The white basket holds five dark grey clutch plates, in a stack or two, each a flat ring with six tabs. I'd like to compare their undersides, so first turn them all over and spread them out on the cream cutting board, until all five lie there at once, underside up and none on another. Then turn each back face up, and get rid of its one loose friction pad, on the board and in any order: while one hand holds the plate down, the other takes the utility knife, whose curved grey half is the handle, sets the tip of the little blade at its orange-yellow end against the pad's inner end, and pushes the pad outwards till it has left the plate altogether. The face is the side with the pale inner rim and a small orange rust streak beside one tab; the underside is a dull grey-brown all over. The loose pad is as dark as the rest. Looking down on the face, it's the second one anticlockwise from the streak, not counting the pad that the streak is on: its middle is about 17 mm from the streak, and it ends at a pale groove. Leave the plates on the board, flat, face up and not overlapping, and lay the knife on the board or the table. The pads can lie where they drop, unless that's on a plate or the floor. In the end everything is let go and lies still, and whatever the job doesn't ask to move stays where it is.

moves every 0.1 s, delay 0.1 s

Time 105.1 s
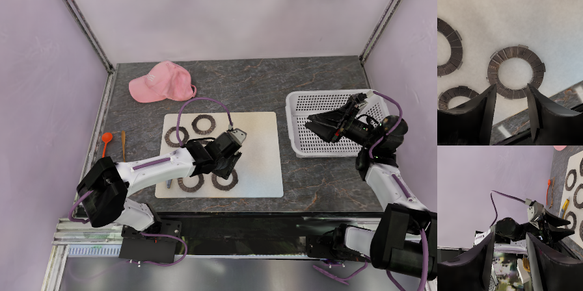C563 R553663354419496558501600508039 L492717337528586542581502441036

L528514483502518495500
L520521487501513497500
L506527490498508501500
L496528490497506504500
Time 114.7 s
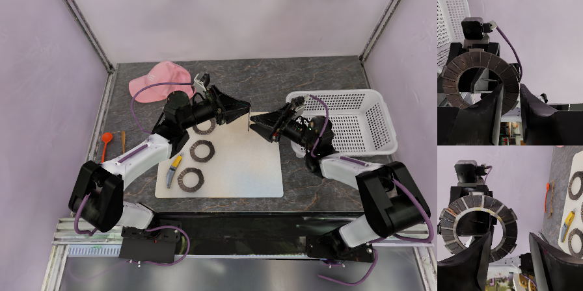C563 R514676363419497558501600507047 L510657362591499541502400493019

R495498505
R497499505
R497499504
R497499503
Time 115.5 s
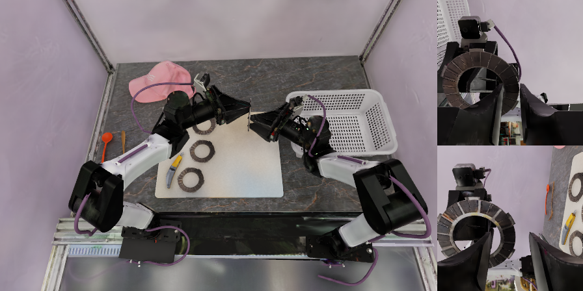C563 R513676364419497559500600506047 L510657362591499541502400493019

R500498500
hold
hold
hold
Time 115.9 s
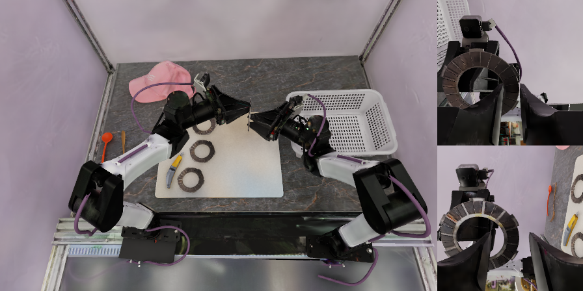C563 R513676364420496559500600507047 L510657362591499541502400493019

hold
R500501500500500500460
R500501500500500500460
R500501499500500500466
R500500499500500500481 L500502500
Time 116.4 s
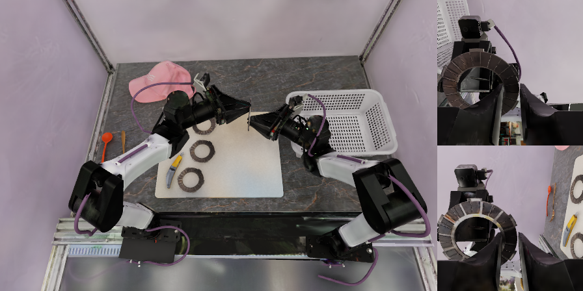C563 R513676364420496559500600507020 L510657362591499541502400493019

R500500499500500500481 L500502500
R500500499500500500481
L500502500500500500522
L500502500500500500522
L500502500500500500520
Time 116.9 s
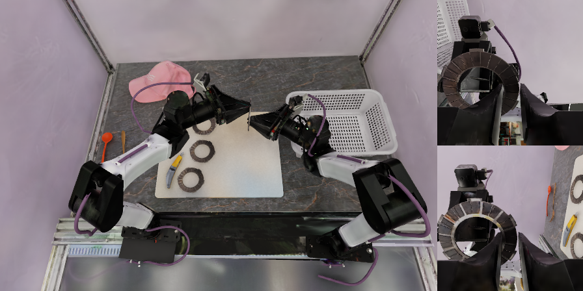C563 R513676364420496559500600507020 L510657362591499541502400493029

hold
L500502500
L500502500
L500502500
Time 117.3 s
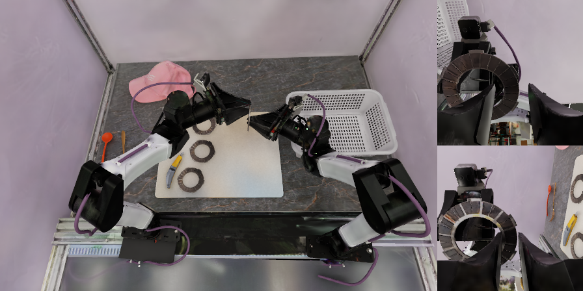C563 R512676364420496559500600507020 L510657362591499541502400493040

R506501499499500500490 L493504501500499501500
R512502498498501500490 L487506501500499502500
R517510497491503498490 L479516502503497508500
R520518494484505495490 L474526500505497514500
R525535491472510490490 L467544498508496525500
R528552489461515486490 L462557497511495534500
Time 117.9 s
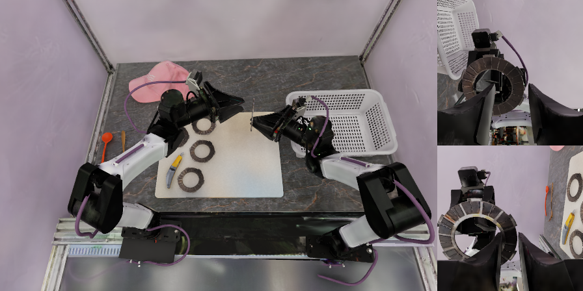C563 R516677363422502562502600499020 L503661366588504547511401487040

R532570483452520480490 L457571496513496543500
R535583478445523474490 L455582494514498550500
R540585470445524468490 L452586493513501555500
R543578464447524464490 L449584492513504557500
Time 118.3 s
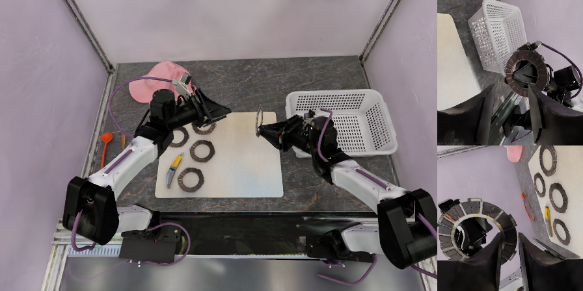C563 R524690360436536568514592464020 L492674367581526553544414475040

R540556465457520463490 L449572493512508554500
R538539467465518464490 L451557496511511550500
R536528470471515463490 L455546500510514547500
R535525473473513462490 L458543502508517545500
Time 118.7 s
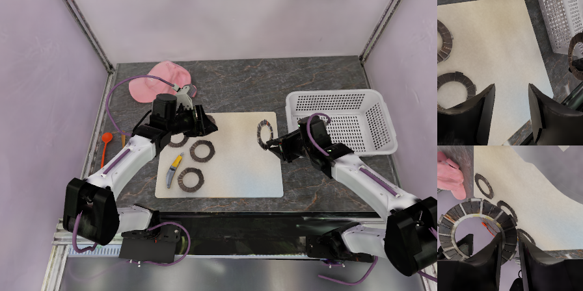C563 R531702354465575557529566431020 L480694367564555554577448462040

R534526475475511460490 L461543502505518543500
R535525475477509458490 L462541503503519540500
R532522478480506458490 L469536508502517534500
R529518481483504459490 L475531512502516529500
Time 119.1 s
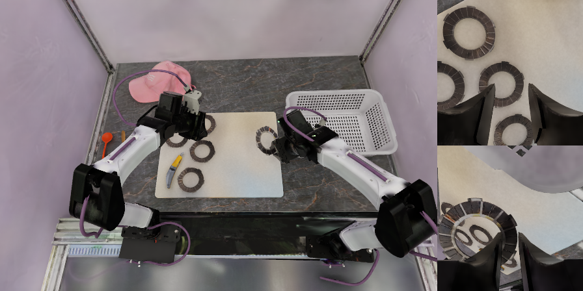C563 R535707350496590543541541418020 L471706370547573549583483447040

R520518488487502463490 L481532511501513523500
R513519492490500466490 L486533507499510518500
R508523494491499472490 L491532503498507512500
R506527495492498476490 L496529502498504507500
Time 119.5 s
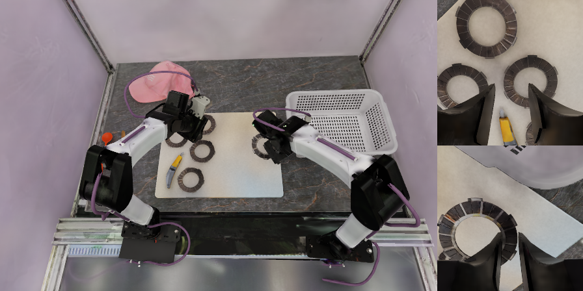C563 R533714350524591534552518416020 L465718374535583543577501436040

R507528494494499481490 L497528494496502505500
R507527494495499485490 L495530485493501504500
R513523489494499487490 L494525481493501504500
R519520486493500488490 L496519483493501503500
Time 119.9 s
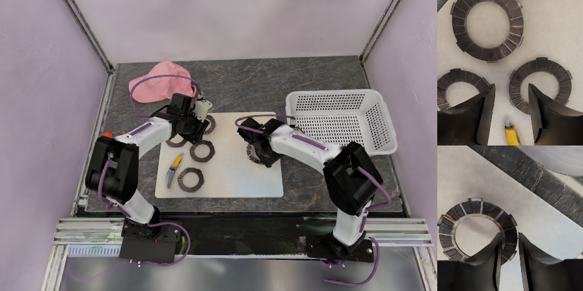C563 R531722350533589531555509417020 L465724374533585542576502435040

R520513488494500489490 L497511487496501502500
R521510487495500490490 L498508490496501501500
R520508488495500490490 L498507489496501501500
R520507488495500490490 L498508488496500501500
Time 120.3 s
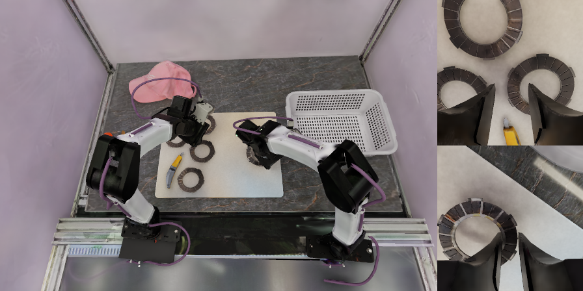C563 R531725349534589530555507417020 L464725373533585541575502434040

R519506488495500490490 L498508489496500501500
R519506488495500490490 L499506490496500501500
R517505489495500491490 L500502495
R515504489495500493490 L500501496
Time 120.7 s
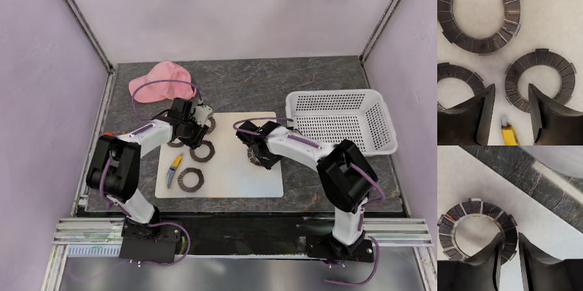C563 R533726349537588530555504417020 L464727372532586539575501434040

R511502491496501495490 L500500497
R507500494498501497490 L500500498
R503499497
hold
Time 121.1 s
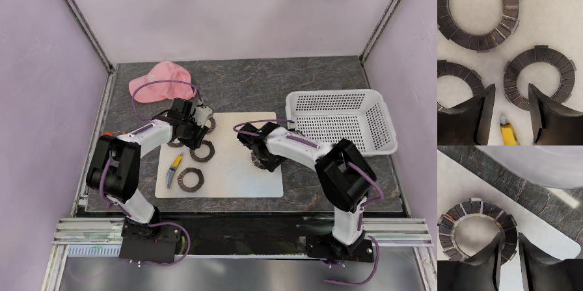C563 R535726347542587527555499417020 L463727370532587537575501434040

L501499501
L501498502
R498500501 L501498502
R498500501 L501498502
R498500501 L501498502
R498500501 L502498502
R498500501 L501498502
R498500501 L501498502
R498500501 L501498502
R499503500 L501501503
R499505500501499500490 L500504503
R499508500 L500507503
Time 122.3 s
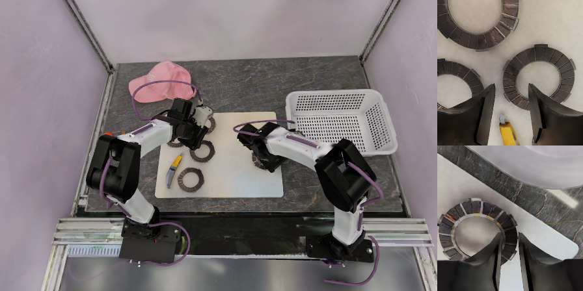C563 R536727346542587526555499416020 L463728370531588536576500434040

R500511500 L500509503
R500510501 L501508504
R500508502 L501507503
R499506503 L501507501
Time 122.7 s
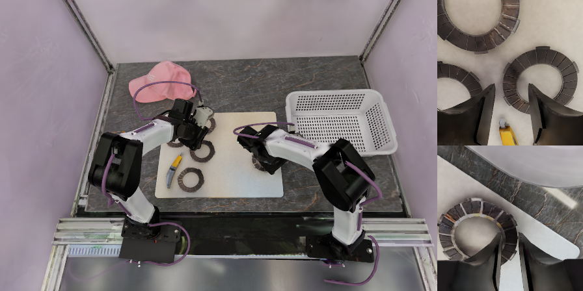C563 R536729346542587526555498417020 L463729371531588536576500435040

R499504503 L500507500
R500504502 L500506499
R500503502 L499507498
R500502501 L499506497
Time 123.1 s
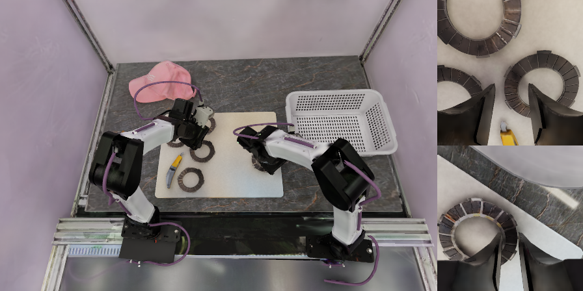C563 R536730346542587527555499417020 L464730372532587537576501435040

R500502502 L499506497
R500502502 L499506496
L499504497
L500502499
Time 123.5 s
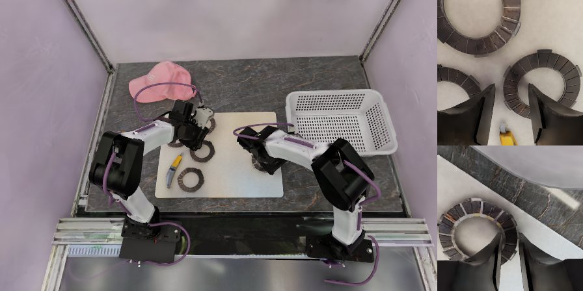C563 R535730346542587527555499417020 L463731371532587537576501435040

hold
hold
hold
hold
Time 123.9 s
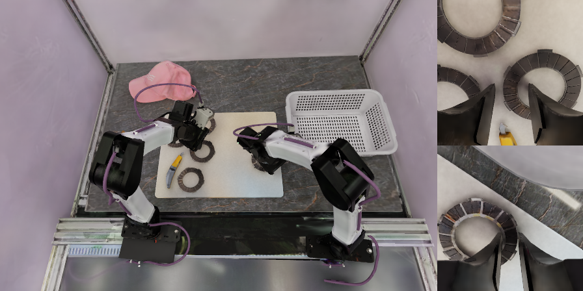C563 R535730347542587528555500417020 L463731371532587538576501435040

R501500499500500500517 L500500499500500500460
R501500499500500500517 L500500499500500500460
R500500499500500500516 L500500499500500500476
R500499500 L500500499500500500482
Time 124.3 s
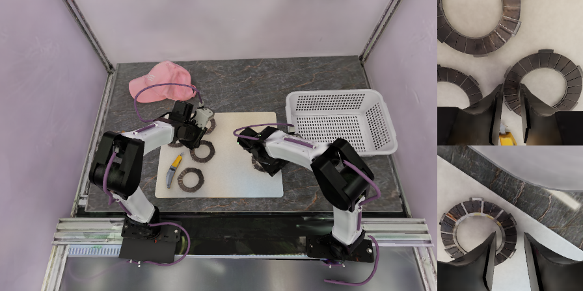C563 R536731346542586528555500417034 L463731371532587538576501435019

L500500500500500500482
L500500499500500500482
hold
R499491500 L500492499
R499482500 L500484500
R498472500500501503500 L501474499500499498490
R496461501500501506500 L502464498499497497490
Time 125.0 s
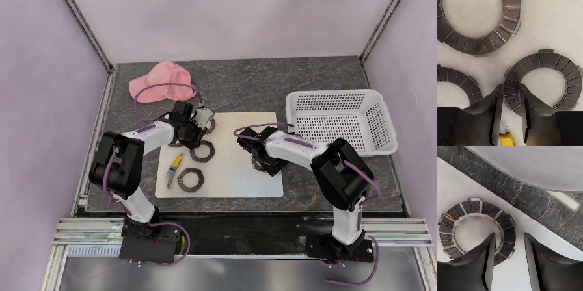C563 R536730346543586527555499417035 L463731371531587537576501435019

R487450505503501516512 L511451502501493489490
R480445508504501526512 L521441508503488481490
R471443511506499538509 L531435512505482469490
R465442517508497547500 L537433514504478460490
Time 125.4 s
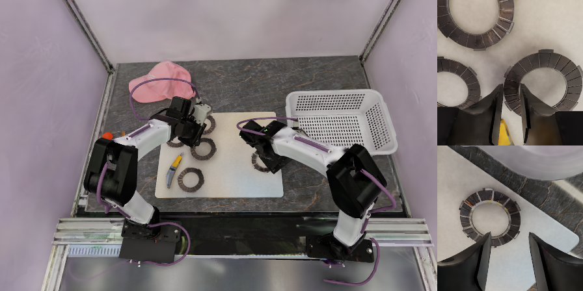C563 R534719347532590530554509416047 L466723370536585538579494439019

R459438521513492554500 L542431514503477452490
R457436521517487557500 L543431513502477447490
R462432519522484555500 L540435506499481446490
R467427519527482552500 L537435504499485447490
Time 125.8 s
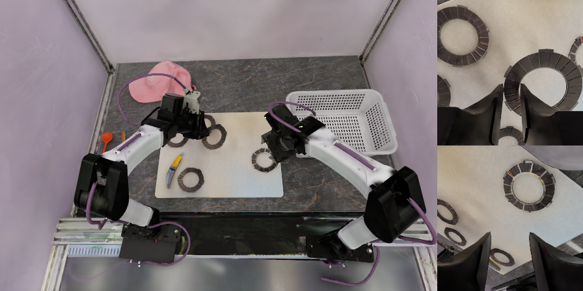C563 R528702352484589543541545421047 L477707371559563550581457459019

R474422517533480547500 L533431502499490448490
R479417515537479543500 L530428500500493449490
R483416511542478539500 L528425497499498450490
R486414507546477535500 L526424494498501450490
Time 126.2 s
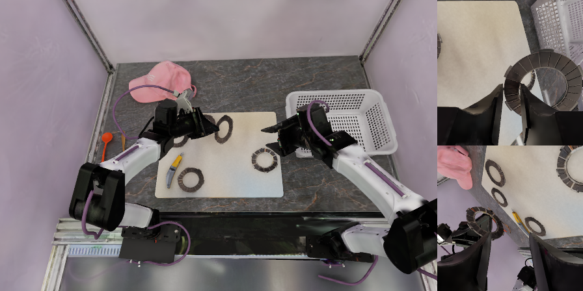C563 R526687356450563560524576440047 L486697369575537555558423472019

R489417501550476530500 L524429491496505453490
R492418497552475525500 L522435489495507455490
R495428497551478519500 L522453492492508462490
R499437497548481514500 L522468495490507468490
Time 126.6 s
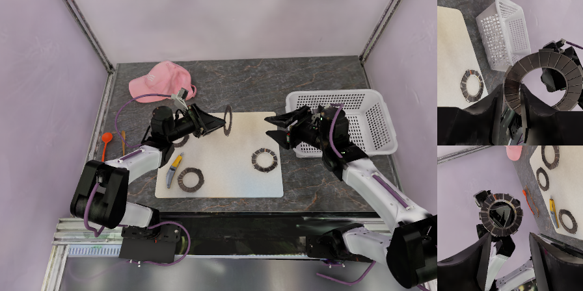C563 R526673359430526567509596472047 L492685367585509551522404480019

R495454499540485510500 L526479496490507476490
R493470502532487506500 L529486497492506482490
R488481504523490503500 L529490498495504488490
R486486505517493502500 L529492503498501492490
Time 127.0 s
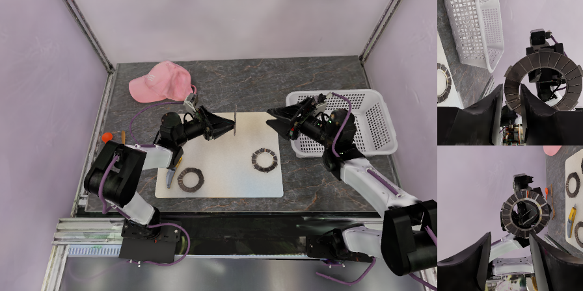C563 R526668362425506565503600494047 L500687365590503544506400494020

R482486499514492501500 L526486503502501494490
R477483494512490501500 L525479504505501494490
R481480493512491501500 L516475507507500494490
R488476495513493501500 L509476510507498494490
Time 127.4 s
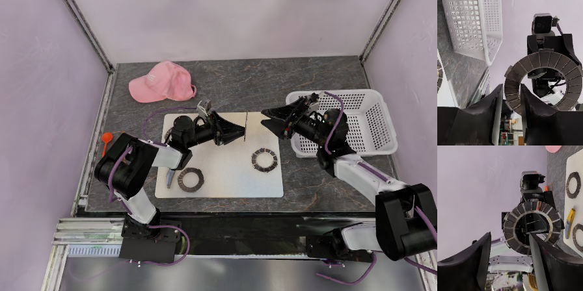C563 R521671362421505561503600495047 L509689360593503537504400499020

R494473498513496502500 L504479512506496495490
R496472499513496502500 L502480512506496496490
R496473499513496502500 L502480512506496496490
R495473498513496502500 L502480512506496496490
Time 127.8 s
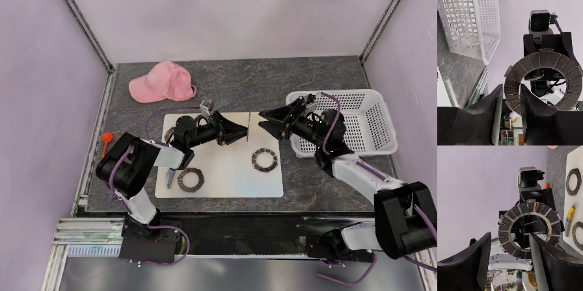C563 R520671363421504561503600497047 L509689361593502537503400498020

R496476498512496502500 L502482510505497496490
R497484497508496501500 L501487506504498497490
R498492497504497500500 L500493503
R499498498 L500497501
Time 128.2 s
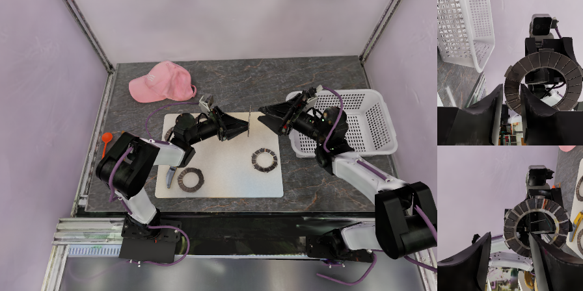C563 R520664362420497559501600507047 L510685363592498539500400494020

hold
R500503500
R500503501
R500502501
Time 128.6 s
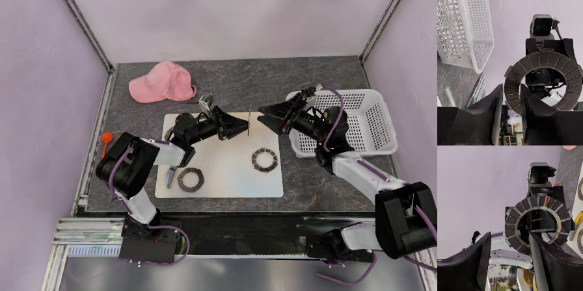C563 R519664362419497558502600508047 L510684363592497539500400493020

R500502501
R500502501
R500502501
R500502501
R500502501
R497502501
R494502502
R489501503
R487500505
R488499505
R489499505
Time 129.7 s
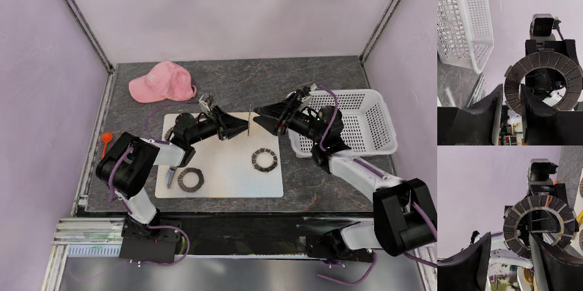C563 R515664362417497556502600507047 L510684363592497539500400493020

R492500505
R494500505
R497500504
R499500503
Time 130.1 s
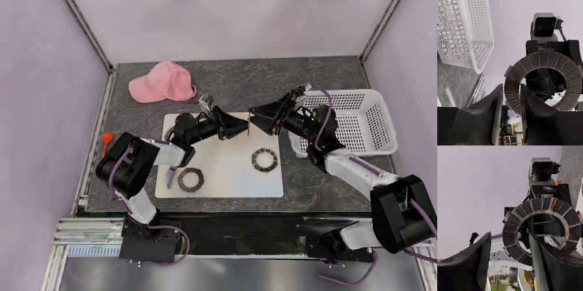C563 R512664362418498557502600507047 L510684363592497539500400493020

R500499503
R501499503
R501499502
R501499502
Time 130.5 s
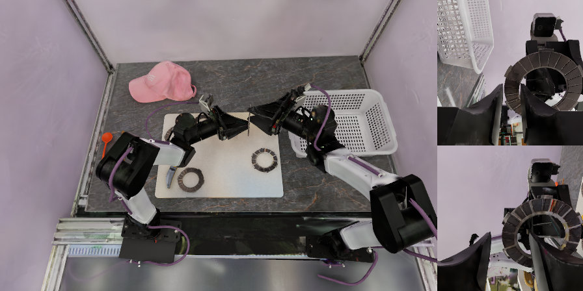C563 R512664362418497557502600507047 L510684363592497539500400493020

R501499502
hold
hold
hold
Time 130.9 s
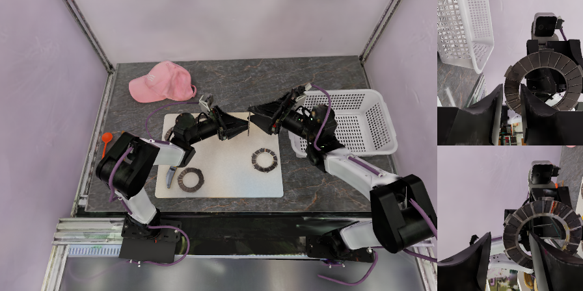C563 R512664363418497558502600507047 L510684363592497539500400493020

hold
hold
R500500500500500499460
R500500500500500499460
R500500500500500500465
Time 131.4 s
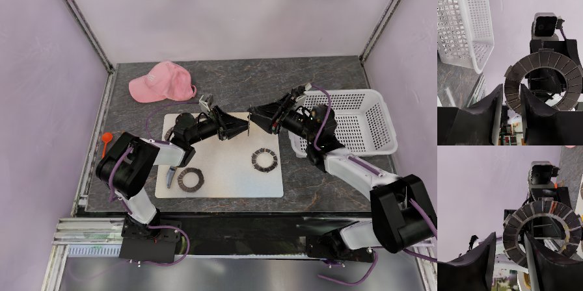C563 R512664363419498558502600506028 L510684363592497540500400493020

R500499500501500500480
R500499499501500500480
R500499499501500500481
L500500500500500500522
L500500500500500500522
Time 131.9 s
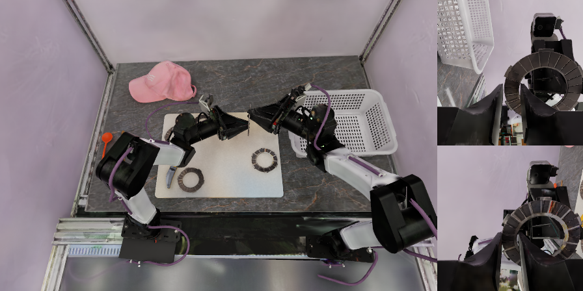C563 R512665363419498558502600506020 L510684363592497540500400493020

L500500500500500500520
hold
hold
hold
